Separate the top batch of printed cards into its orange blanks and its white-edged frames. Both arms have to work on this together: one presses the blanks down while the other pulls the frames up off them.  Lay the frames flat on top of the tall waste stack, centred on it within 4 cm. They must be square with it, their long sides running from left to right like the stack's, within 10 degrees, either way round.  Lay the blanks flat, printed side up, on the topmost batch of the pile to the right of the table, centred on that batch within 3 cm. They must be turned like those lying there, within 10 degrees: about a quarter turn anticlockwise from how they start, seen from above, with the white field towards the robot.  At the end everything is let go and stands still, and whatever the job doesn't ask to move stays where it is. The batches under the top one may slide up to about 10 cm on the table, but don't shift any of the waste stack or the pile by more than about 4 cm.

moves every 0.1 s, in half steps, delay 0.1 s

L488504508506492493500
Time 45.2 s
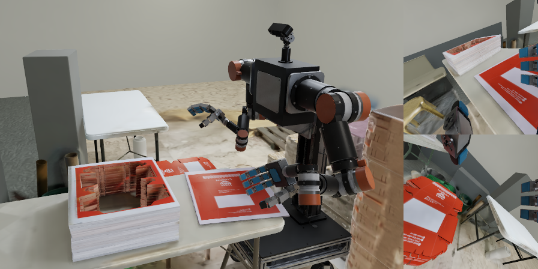C520 R497680807425561473533499406142e576674839 L553679573412534468465498594144e629664567

L474508515509484486500
L448512531519470471500e465496510
L427518543528458459500e446494521
L412520552533450454500
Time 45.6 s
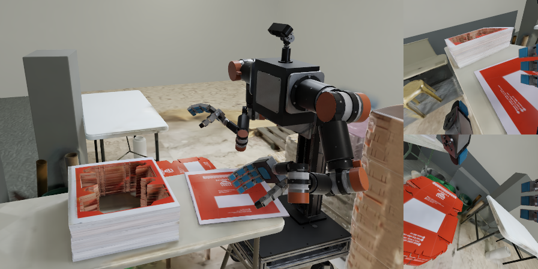C520 R497680807425561473533499406142e576674839 L545682578427553457447496585144e622664570

L400522559536442449500
L398522561537442447500
L398520561536444449500
L400522559536444449500
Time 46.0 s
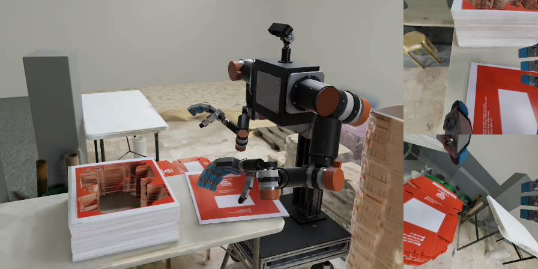C520 R497680807425561473533499406142e576674839 L524688589477586455415505553144e604660581

L405522558536446451500
L433534542524464468500
L461548526512482484500
L482548514506492493500
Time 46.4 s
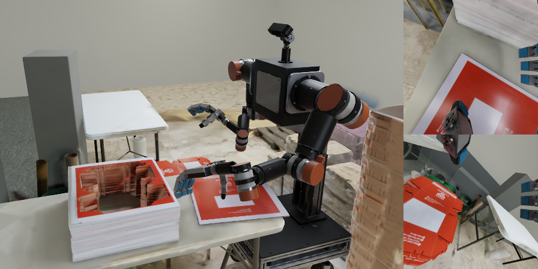C520 R497680807425561473533499406142e576674839 L508695599517595473406524526144e589653589

L491540510
L497522505
L500506502
hold
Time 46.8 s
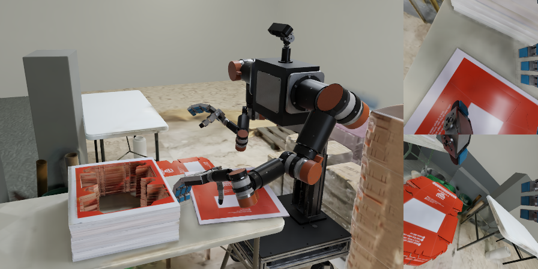C520 R497680807425561473533499406142e576674839 L506702601519595475406525525144e588653591

hold
hold
L508502502
L518504502
L522504503
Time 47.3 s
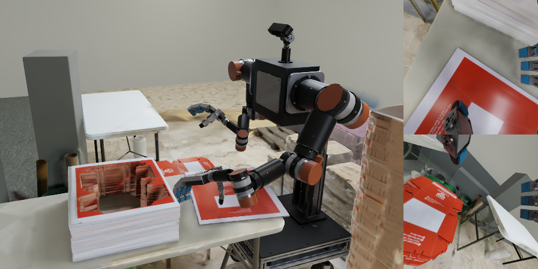C520 R497680807425561473533499406142e576674839 L507702601519595475406525524144e589654591

L520502503
L526502504
L534504506
L539504507
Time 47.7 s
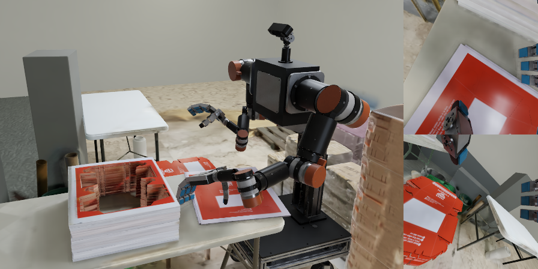C520 R497680807425561473533499406142e576674839 L511702601518595475406525524144e593658592

L544504506
L546504506
L546504506
L543502508
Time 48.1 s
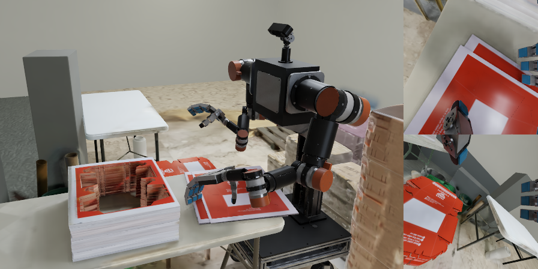C520 R497680807425561473533499406142e576674839 L521702603518595475406525524144e601664593

L543502508
L526494504
L510486500
L500476500
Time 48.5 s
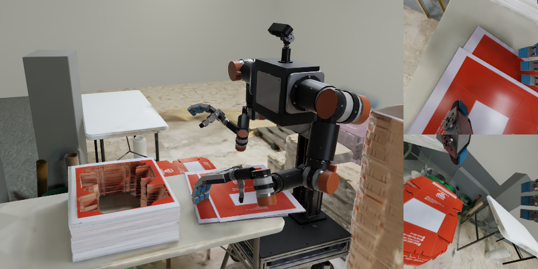C520 R497680807425561473533499406142e576674839 L528701604519595475406525525144e607668594

L498470500
L498482500
L498496500
hold
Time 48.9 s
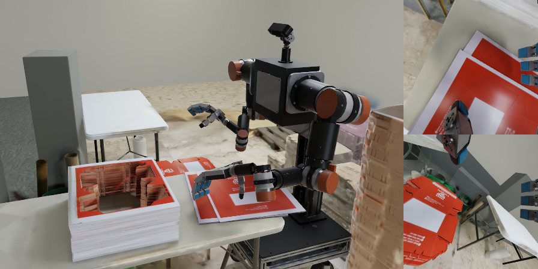C520 R497680807425561473533499406142e576674839 L528697604519595475406525524144e606667593

hold
L514500509500510500460
L527502518498518500460
L551504536498532500460
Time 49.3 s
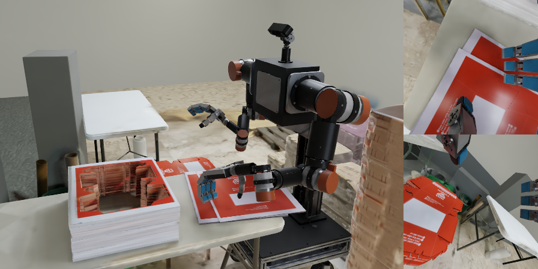C520 R497680807425561473533499406142e576674839 L530697606517595474408525529097e606667593

L572504551497546497460
L592506564495558497496
L602506575496568499487
L607506578496570499494
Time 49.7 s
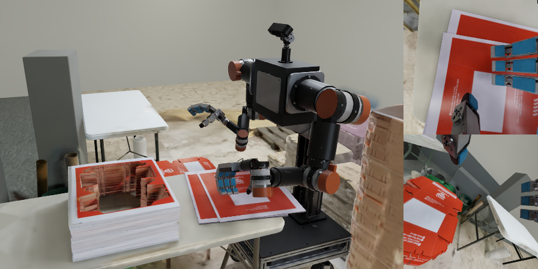C520 R497680807425561473533499406142e576674839 L547698618507594466426527561041e609668592

L607506578496568499500
L607506578496568499500
L607506580494570499500
L607506580494570499500
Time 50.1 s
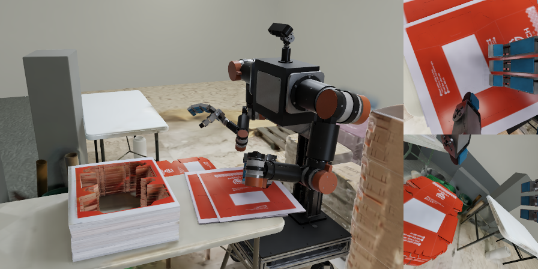C520 R497680807425561473533499406142e576674839 L570699635489593464467530589037e611669597

L607504580496570499500
L607508578496570501500e502498525
L606510575494568501500e499496524
L595528552484566509500
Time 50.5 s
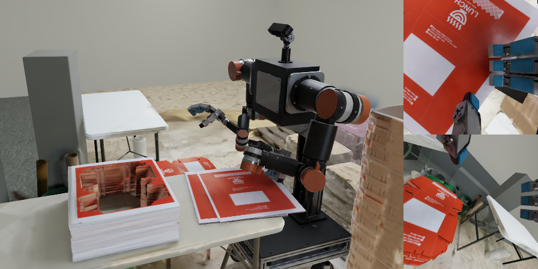C520 R497680807425561473533499406142e576674839 L591701650473592470510533594037e611670604

L582546537478562517500
L567570513467558529500
L555590492458554540500e509500516
L542592477458550550500e516502512
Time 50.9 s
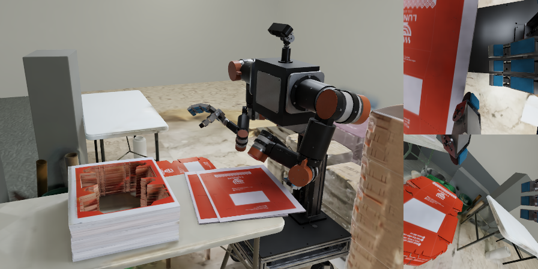C520 R497680807425561473533499406142e576674839 L610714657444577471545558568037e614671613

L528590465458550558500
L522560468465548562500
L514530473473546564500
L505500477483546564500
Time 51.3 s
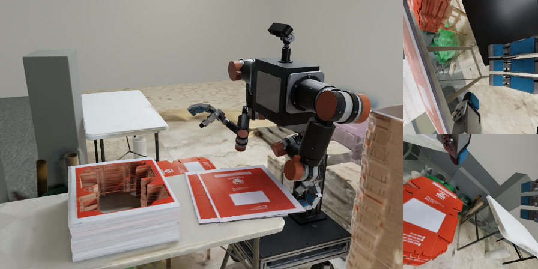C520 R497680807425561473533499406142e576674839 L615729650408535481528591531037e620672615

L501476480489548565500e551516491
L497462479491550568500e555516482
L499456477493548566500
L497456479493548566500
